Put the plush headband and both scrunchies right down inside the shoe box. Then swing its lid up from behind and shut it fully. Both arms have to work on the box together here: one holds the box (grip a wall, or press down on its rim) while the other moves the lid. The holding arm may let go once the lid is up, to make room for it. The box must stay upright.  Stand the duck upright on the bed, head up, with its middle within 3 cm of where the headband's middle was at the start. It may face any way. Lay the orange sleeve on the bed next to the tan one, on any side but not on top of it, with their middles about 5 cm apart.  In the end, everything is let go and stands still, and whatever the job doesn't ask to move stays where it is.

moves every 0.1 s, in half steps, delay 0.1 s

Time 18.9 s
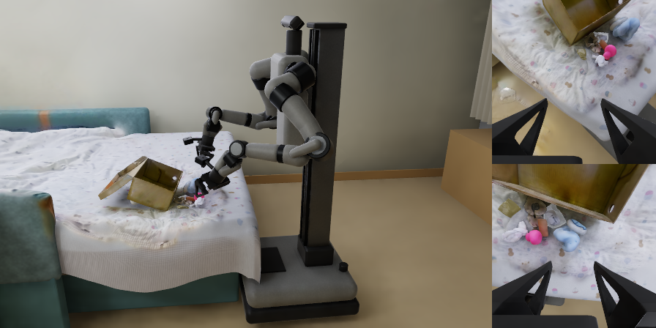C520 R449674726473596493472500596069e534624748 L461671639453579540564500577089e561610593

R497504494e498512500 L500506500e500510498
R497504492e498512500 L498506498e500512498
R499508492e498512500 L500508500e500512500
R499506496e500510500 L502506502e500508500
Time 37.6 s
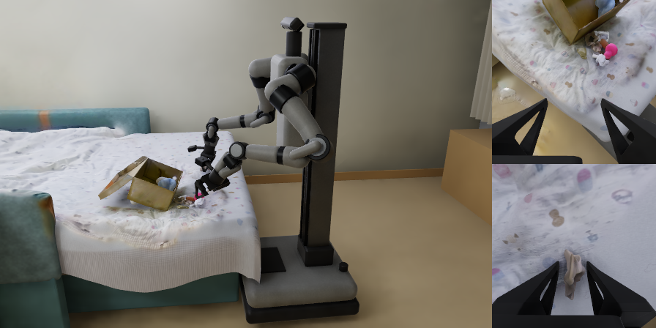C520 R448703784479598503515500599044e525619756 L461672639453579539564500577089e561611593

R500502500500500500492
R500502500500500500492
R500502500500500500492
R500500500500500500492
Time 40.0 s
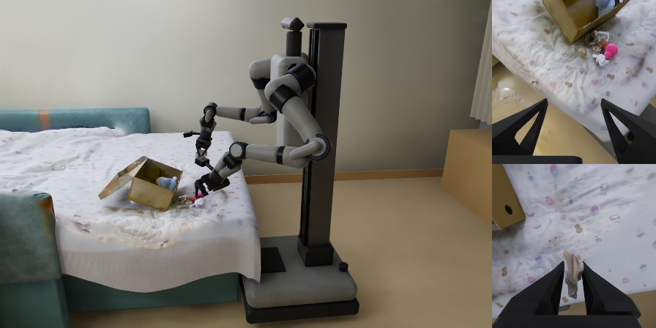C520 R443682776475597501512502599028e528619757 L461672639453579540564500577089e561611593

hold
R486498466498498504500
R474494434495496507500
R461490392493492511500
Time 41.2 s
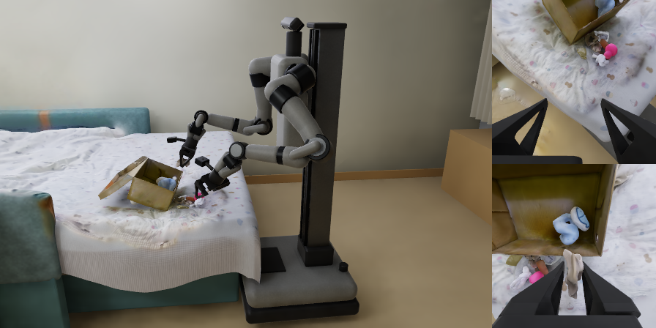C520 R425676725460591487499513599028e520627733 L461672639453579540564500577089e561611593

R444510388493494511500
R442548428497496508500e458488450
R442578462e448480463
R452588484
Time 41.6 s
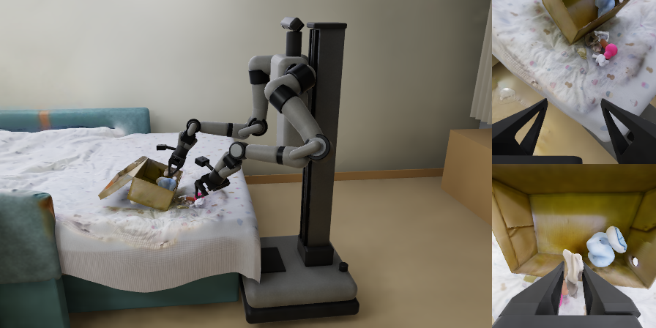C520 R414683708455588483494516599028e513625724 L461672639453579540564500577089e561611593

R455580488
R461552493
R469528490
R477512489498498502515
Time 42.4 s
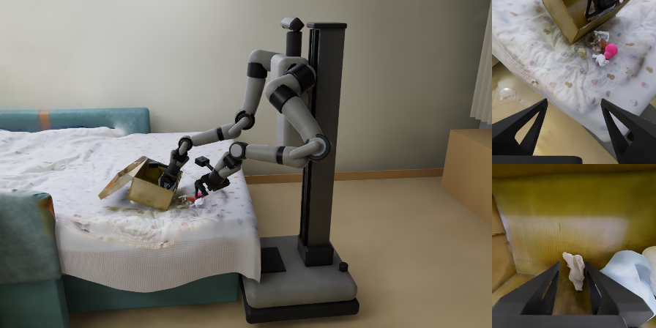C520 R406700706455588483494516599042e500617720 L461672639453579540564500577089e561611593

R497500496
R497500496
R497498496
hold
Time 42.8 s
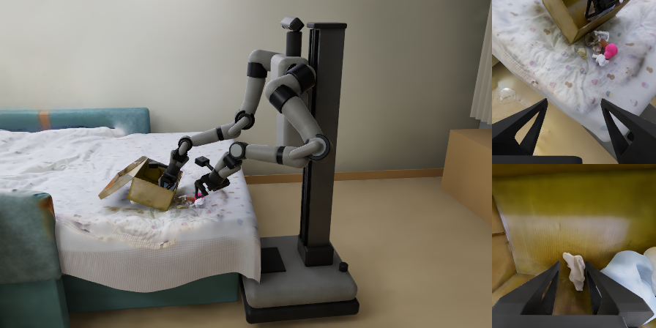C520 R405700706455588483494516598042e500617720 L461672639453579540564500577089e561611593

hold
hold
R516464504
R531430508
R550404516
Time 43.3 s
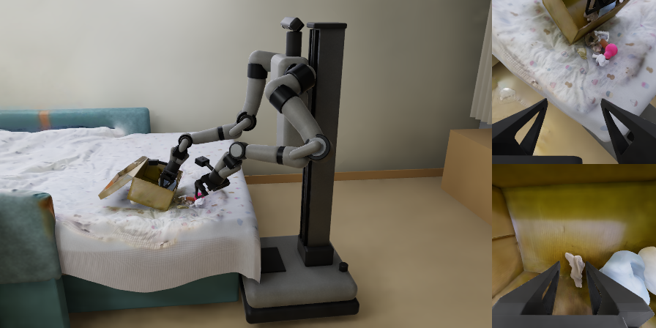C520 R405694705454587482494517598042e503619721 L461672639453579540564500577089e561611593

R570402519503498494500
R576432504513474490500
R570460489522452487500
R563492484527442481500
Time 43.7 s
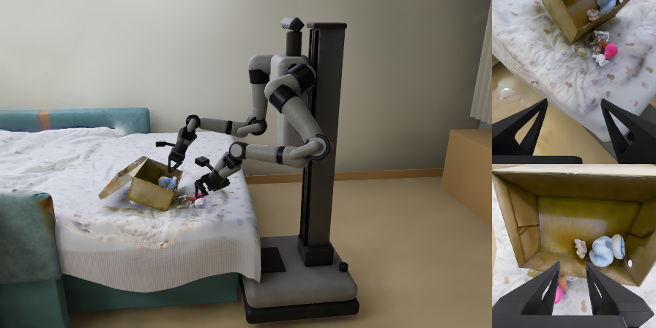C520 R419675705461590481478511597042e512623730 L461672639453579540564500577089e561611593

R546502490528442483500
R536504488528440485505
R539514495530442484505
R538514499532442484500
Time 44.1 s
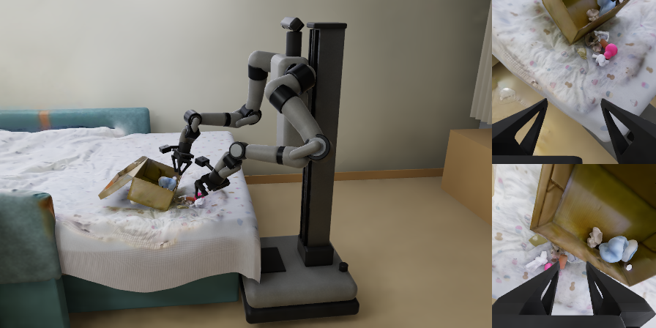C520 R429676699480597485439500579046e503612743 L461672639453579540564500577089e561611593

R531510496530442488500
R523504493528442489500
R521504493530442490500
R521504491528442489505
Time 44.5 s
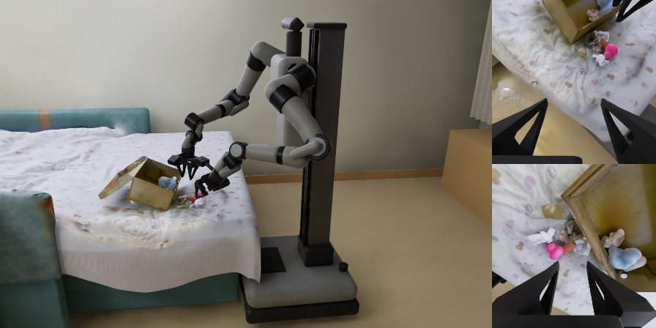C520 R437679696493600497414495550046e492598746 L461672639453579540564500577089e561611593

R521502480526442489505
R522500472526442487500e453432438
R522502472526442487500e462440431
R518500472523444491500
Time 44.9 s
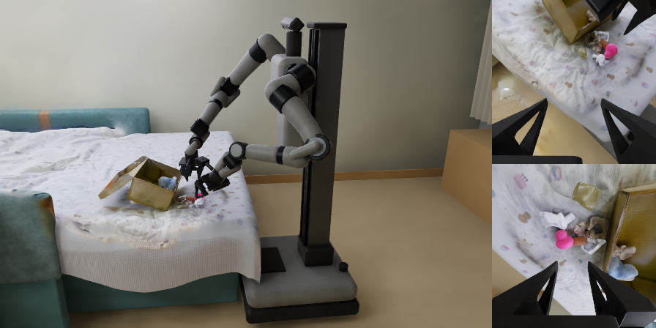C520 R444681693501599516400500509050e482584738 L461672639453579540564500577089e561611593

R520502472521446491500
R519504480517460492500
R512504485511474493500
R503502494506486497500
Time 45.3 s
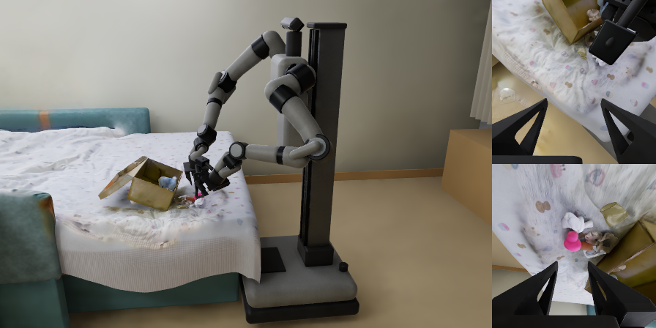C520 R449682688500596530403508477050e479577727 L461672639453579540564500577089e561611593

R502502502
R501504504
R501504506
R503504506
R503506506
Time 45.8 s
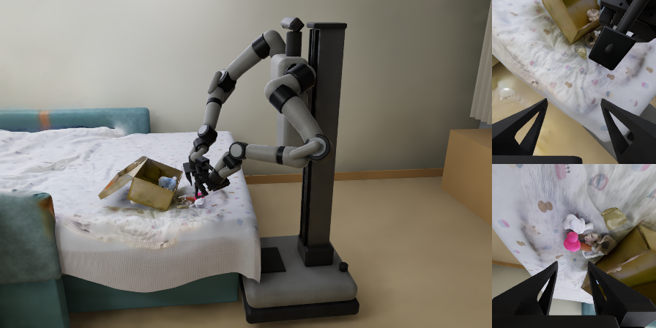C520 R449682688500595531404509473050e479576725 L461672639453579540564500577089e561611593

R501504504
R502504502
R502504502
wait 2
R503534510500496502506
R508568519500494502506
R515590524500494500505
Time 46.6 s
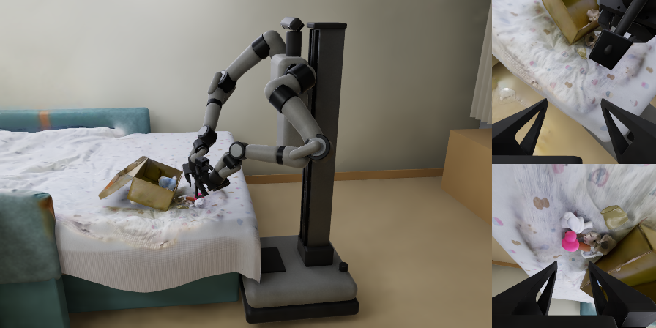C520 R447685690498595532404507472053e479578725 L461672639453579540564500577089e561611593

R518590520
R509568509
R505548505
R501524494498498500495
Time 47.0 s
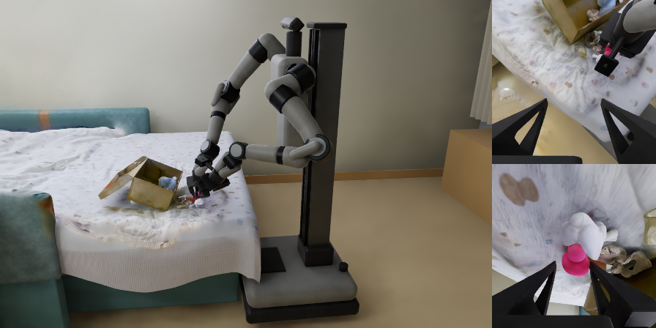C520 R450701696498594533405509469055e483588724 L461672639453579540564500577089e561611593

R499508490498498500495
R497500490498500500492
R497500492498500502492
R499500494498500502492
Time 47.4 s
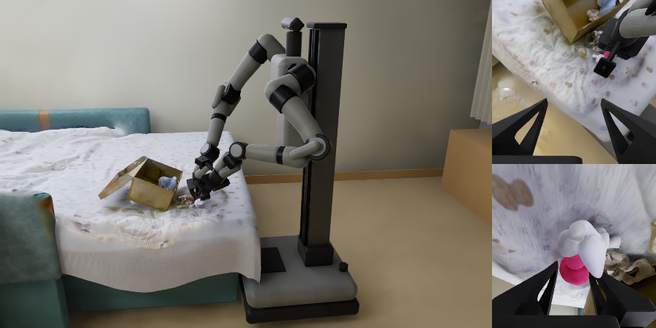C520 R450703695498595533405509468047e483589723 L461672639453579540564500577089e561611593

R499500494498500500492
R498500498498502500492
R500500498500502500492
R500500498500500500495
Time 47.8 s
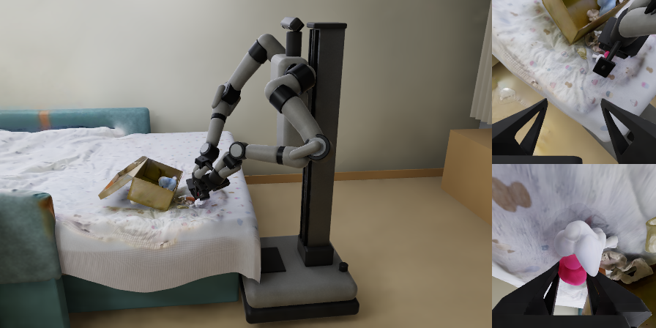C520 R450703695498595532405508469039e483589723 L461672639453579540564500577089e561611593

R500502500500500500495
R500474502494504501506
R499446506488508502500
R486436518475520509500
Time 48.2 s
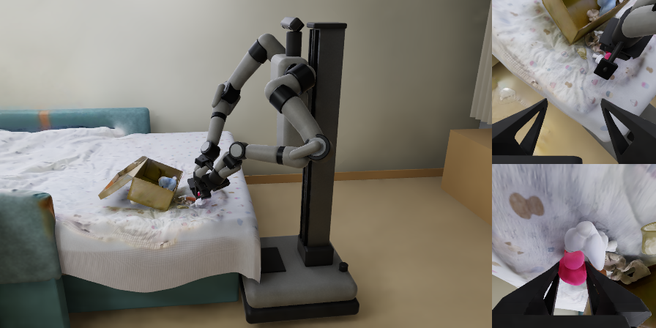C520 R452700693499596528405508469039e483588726 L461672639453579540564500577089e561611593

R473444535466530514500
R487468543475526509500
R495482536485518506500
R505496511492508501500
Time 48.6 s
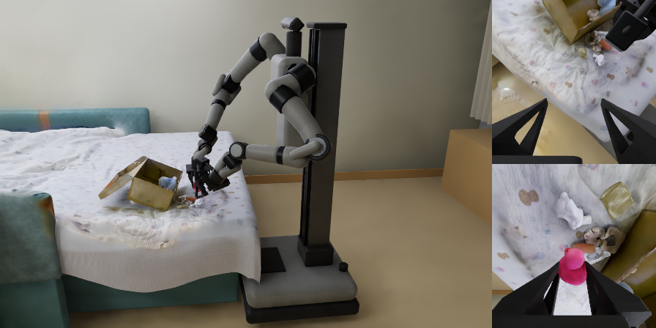C520 R448689697494599509401496484039e484581742 L461672639453579540564500577089e561611593

R504500497
hold
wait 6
R495502511483510504500
R491504521467520508500
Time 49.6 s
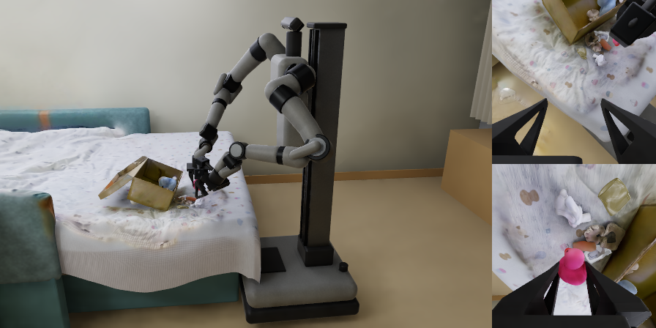C520 R448689695494600500401494488039e487581749 L461672639453579540564500577089e561611593

R488508549460530511500
R493514558458534511500
R493512552456536510500
R494512546454534510500
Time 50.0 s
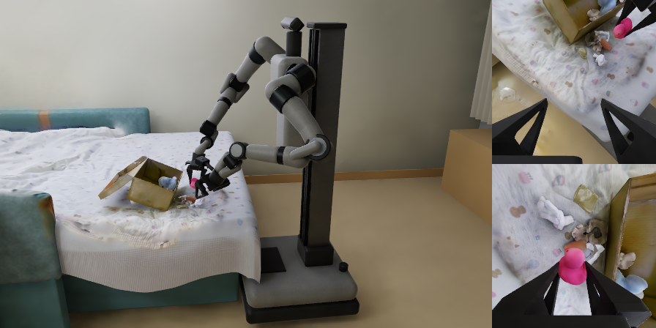C520 R444689701484595474402486510039e494583760 L461672638453579539564500577089e562611593

R494512546452534510500
R496514550455534508500
R495516552455534508500
R494516550454534510500
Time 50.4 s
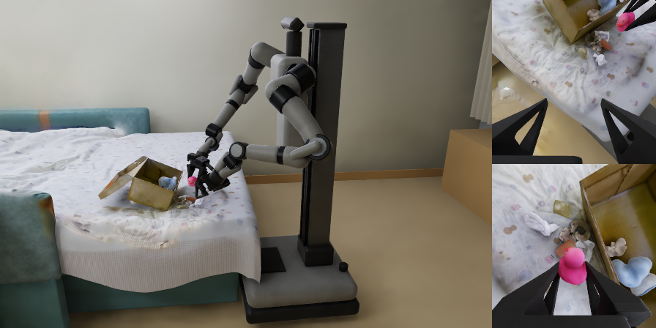C520 R440688707467578447408488538039e504587769 L461672638453579539564500577089e562611593

R494522546454534510500
R498530544455534508500
R507556527469524502500
R512574502482512500500
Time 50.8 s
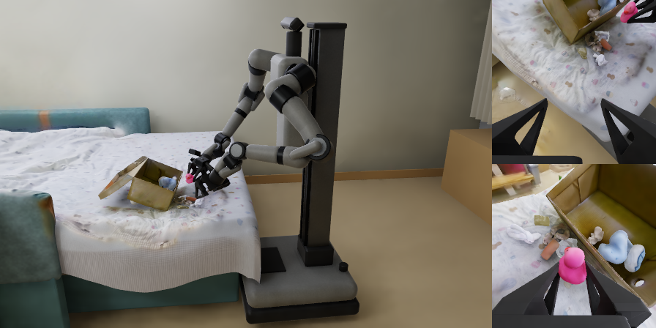C520 R436691718447556436421496562039e512596769 L461672638453579539564500577089e562611593

R508560485492502499500
R504542484
R501520490498498500522
R497504496498500502522
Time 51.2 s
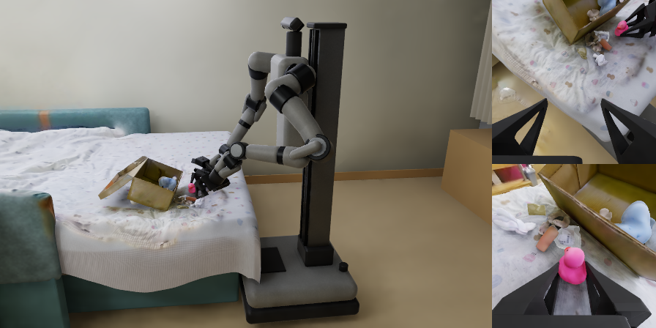C520 R438702718446553435423501564043e514606762 L461672639453579539564500577089e562611593

R500502498500500500514
hold
hold
hold
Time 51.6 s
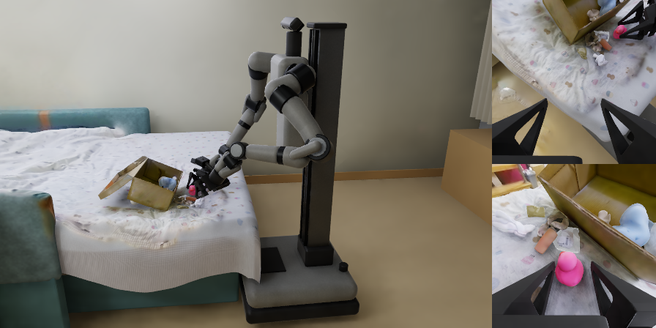C520 R438702717445552434423501564059e514606762 L461672639453579539564500577089e562611593

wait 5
R513486510
R527470522
R536460535
R535460545
R527432524507502495500
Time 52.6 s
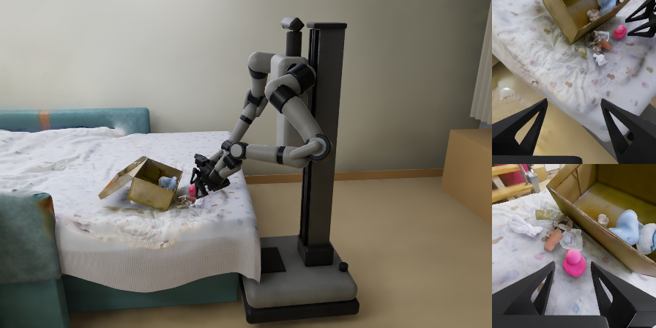C520 R443696720446552434423501564059e515600769 L461672639453579539564500577089e561611593

R520406503511504491500
R493428475525512479495
R479470461539518465495
R480488433540518459492
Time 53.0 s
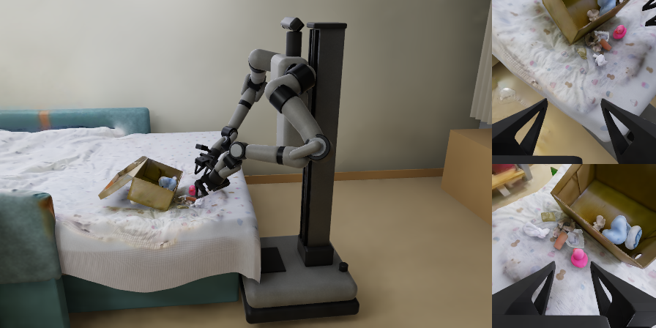C520 R447685719452573451430502572055e512586775 L461672639453579540564500577089e561611593

R480490415535518460492
R482492417533516464492e445552437
R486496422531516466493e460568418
R489498440521512474493
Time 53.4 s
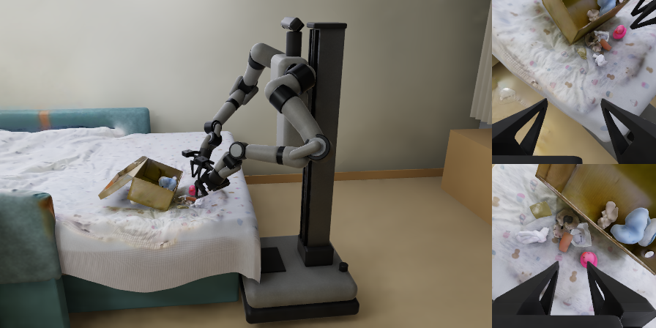C520 R443684706468591476439499580045e504590767 L461672639453579540564500577089e561611593

R514506451513508477500e556632410 L500496500
R530516470502504484500 L498494502
R528514473495502491500 L498500502
R509502493
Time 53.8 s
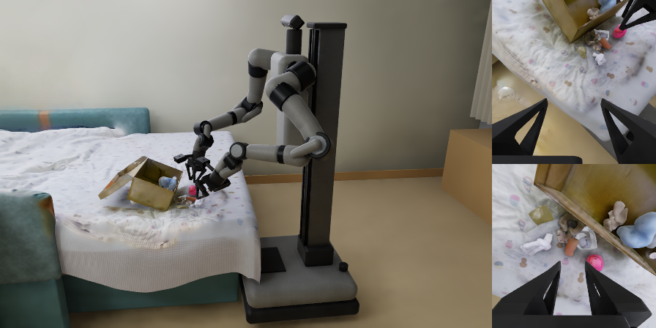C520 R443685699478597486444499583040e509609753 L461672638453579539564499577089e562609594

R496494498
R496494499
R496494499
R496496499
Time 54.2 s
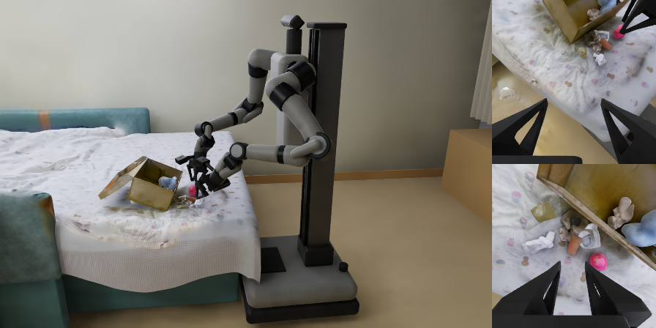C520 R444685699478597486444499583040e510610753 L461673639453579539564500577089e562609594

hold
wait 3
R504528499498520504500
R507558495495542507500
R527594481494542501500e584584396
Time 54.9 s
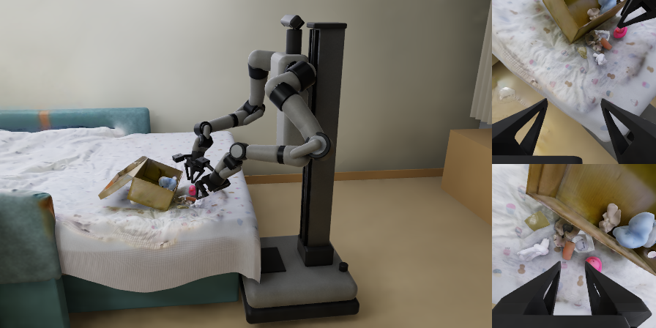C520 R439686701471595488453497588040e513614749 L461673638453579539564500577089e562609594

R535608464493534495500e551552404
R503576476494520499500
R481542488498506502500
R483516492498500502495
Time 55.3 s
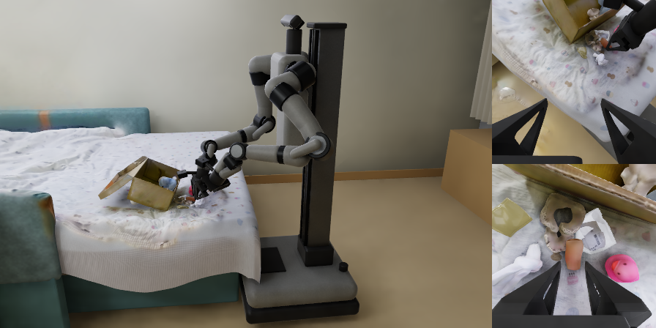C520 R443704698471595492472500596040e522625734 L461673638453579539564500577089e562609594

R493502493500500502495e504504482
R499498492500498502492e510506485
R505500493498500500492
R509502495498500498492
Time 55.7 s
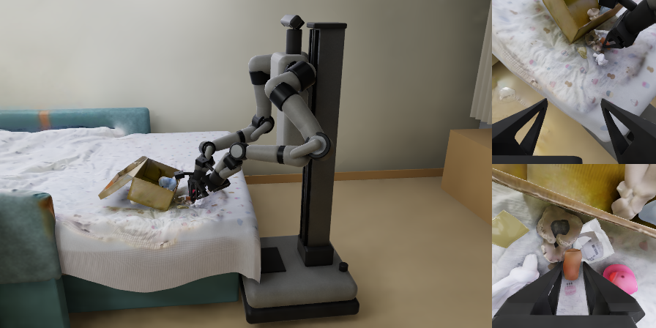C520 R440705698469595491472499596029e521625731 L461673638453579539564500577089e562609594

R506502497498500498492
R504500499500500498492
R502500498500500500492
R502500498500500500492
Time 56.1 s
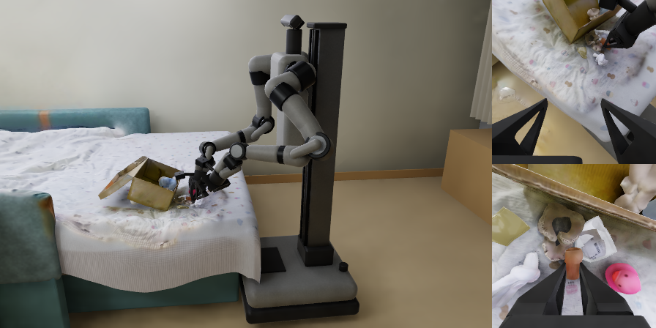C520 R441705697469595491472500596020e521625731 L461673638453579539564500577089e562609594

R500498500500500500495
R498498500500500500495
R498498500500500500506
hold
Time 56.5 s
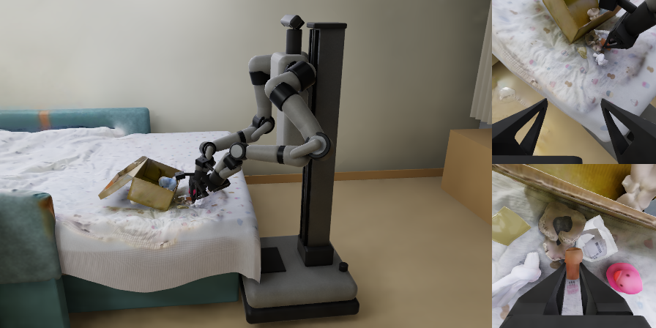C520 R441705697469595491472500596020e522625731 L461673639453579539564500577089e562609594

hold
hold
R500464498
R501432494500498498500
R495422461502494496500
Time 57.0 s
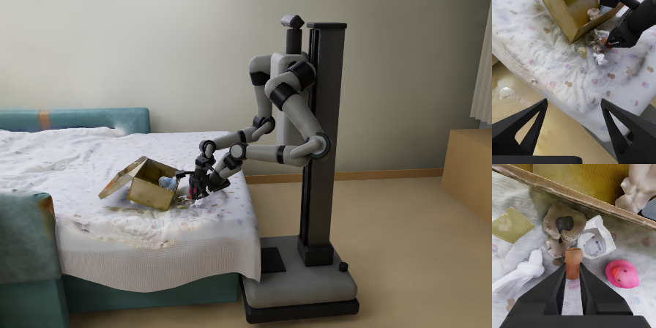C520 R442701696471595490471501596020e522625730 L461673639453579539564500577089e562609594

R496436437505492493500e490502438
R494464390503488490500e472496408
R492486358499486490500
R498504369502486488500
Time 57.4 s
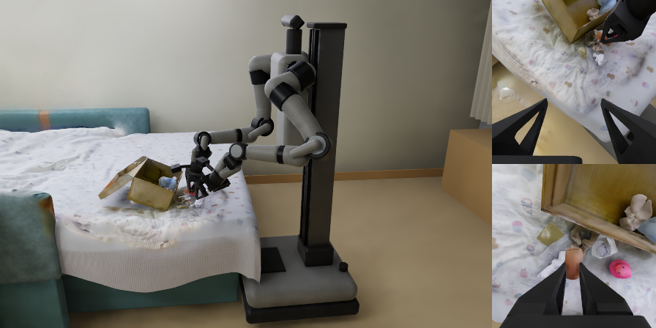C520 R442693678479597492464500593020e517624717 L461673639453579540564500577089e561609594

R491500392503488490500
R486494422502492496500e471472430
R485492440e489480440
R496496465
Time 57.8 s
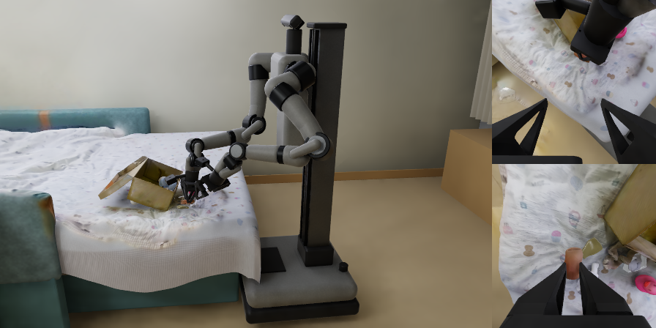C520 R440693663483598494458499591020e510619705 L461673639453579539564500577089e561609594

R506504487
R502504502
R500504502
R500504502
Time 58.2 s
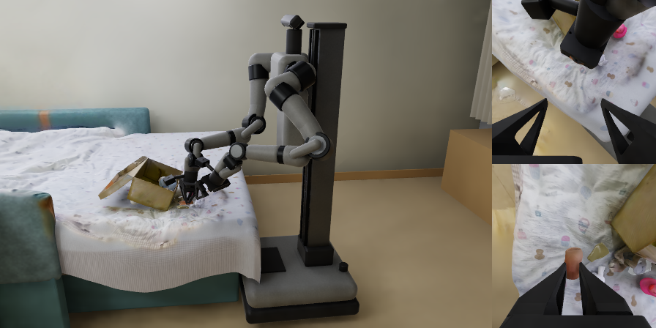C520 R440692660484598493458500591020e510618701 L461673639453579539564500577089e561609594

hold
hold
hold
hold
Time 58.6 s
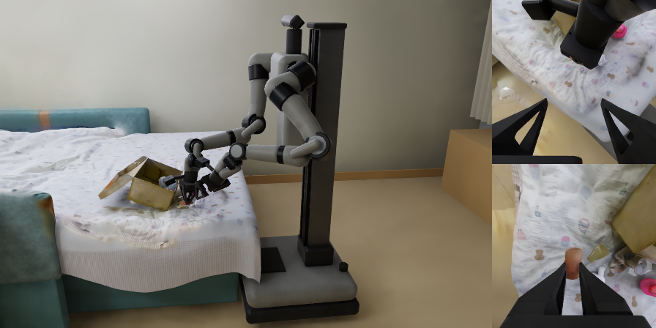C520 R440692660483598492458500591020e510618701 L461673639453579539564500577089e561609594

R505528507
R509556511
R511556511
R503540506e500494484
R492512497500500502514e502496482
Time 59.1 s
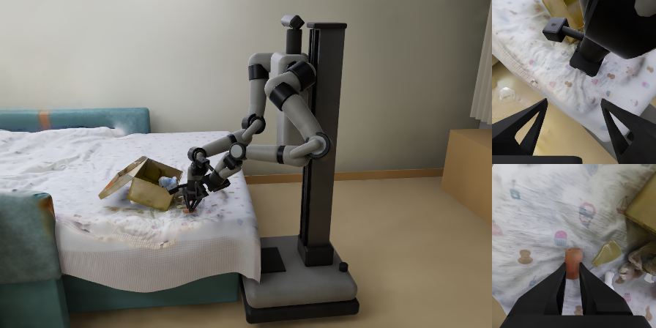C520 R443703662485599493458500591019e510619702 L461673639453579539564500577089e561609594

R493496491498502502514
R497492492498500500509
R497494496
R499494494
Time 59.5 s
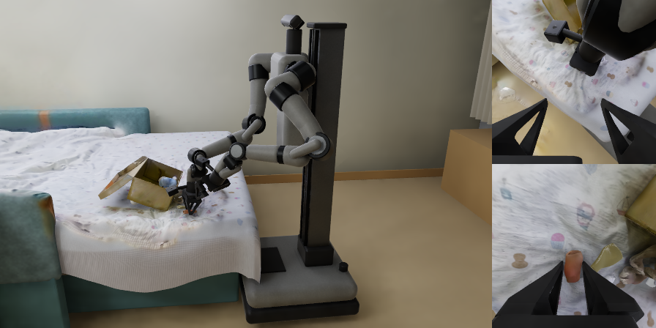C520 R442704662484598493458499591032e510618700 L461673639453579539564500577089e561609594

R499494494
R501466496
R502440498
R500442500
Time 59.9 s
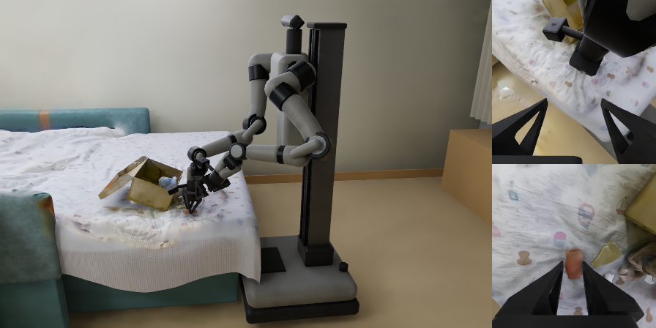C520 R442700661484598493459500591032e511619700 L461673639453579539564500577089e561609594

R507462505
R513488510e521506493
R513500506e517504492
R508500497
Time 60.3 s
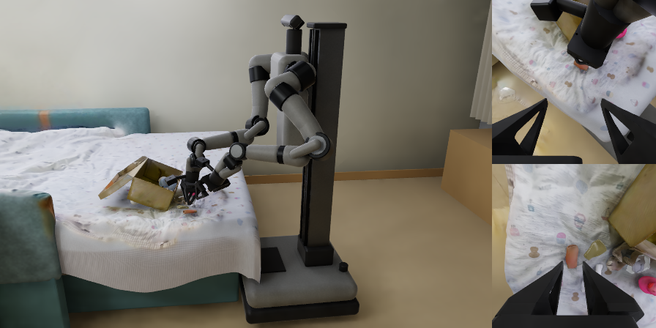C520 R441693662483598493458499591032e513620700 L461673639453579539564500577089e561609594

R502496496
R500496498
R500496498
R500496500
hold
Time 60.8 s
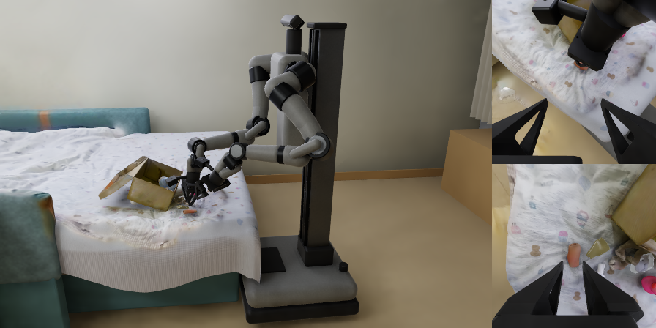C520 R442694662484598493458500591032e514620699 L461673639453579539564500577089e561609594

hold
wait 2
R505472523498500504500
R509446543497500506500
R498464582487496521522
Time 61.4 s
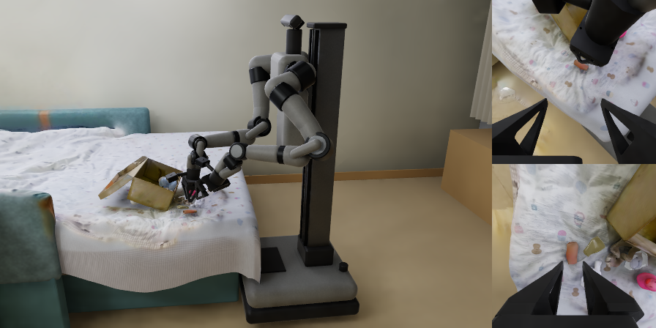C520 R441688664481598492459500591032e517622703 L461673639453579539564500577089e562609594

R490494610480492534522
R492514626483492534526
R493516612486494528516
R493506570487494522514
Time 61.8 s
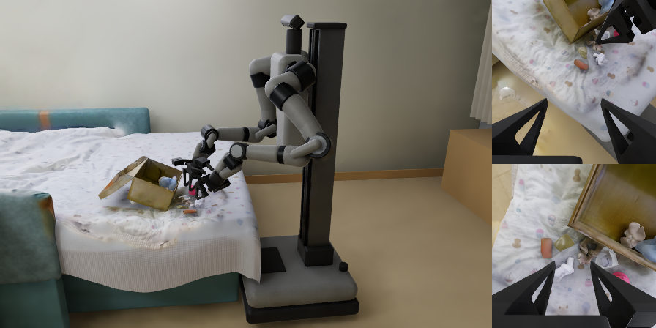C520 R438685684461590478455502589062e528627724 L461673638453579539564500577089e562609594

R494502544490494515508
R500500516493496507500
R499498506
hold
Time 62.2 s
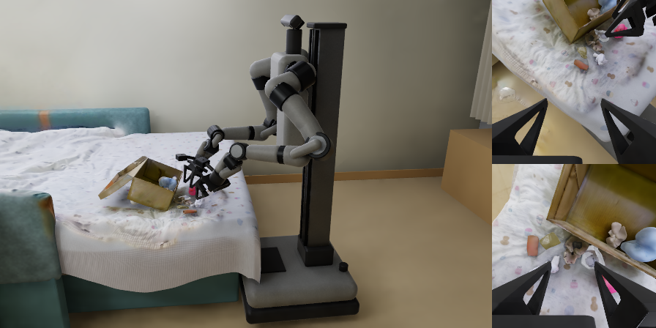C520 R437685692454585473453503588072e534628733 L461673638453579539564500577089e562609594

hold
hold
R489526494497518510500
R477552491493538519500
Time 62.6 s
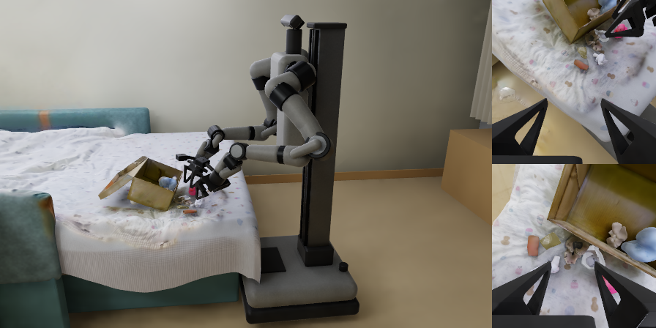C520 R436685692451583473455502589072e535628731 L461673638453579539564500577089e562609594

R476578483492540515500
R471582478491534511500
R461556487495520507500
R459528487499506504500
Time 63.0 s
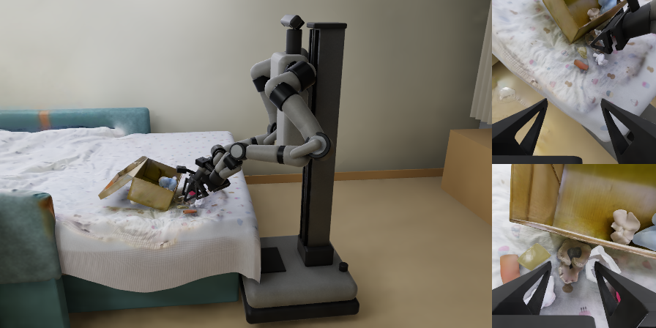C520 R432701690439577482477504597072e536629717 L461673638453579539564500577089e562609594

R469506494502500502495
R482496500502500502495
R494496501500500502492
R498498502500500500492
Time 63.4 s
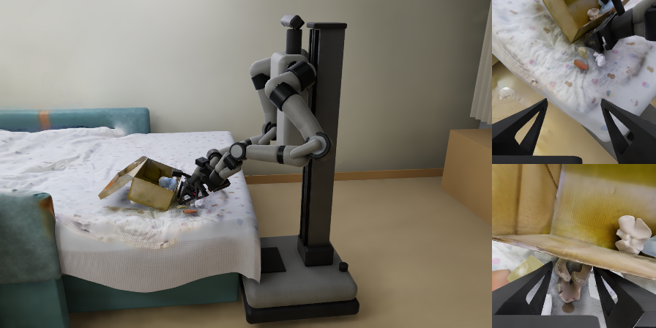C520 R427703688437576483478504597066e531629714 L461673638453579539564500577089e562609594

R500500502500500500492
R500500500500500500492
R500498500500500500492
R498498500500500500492
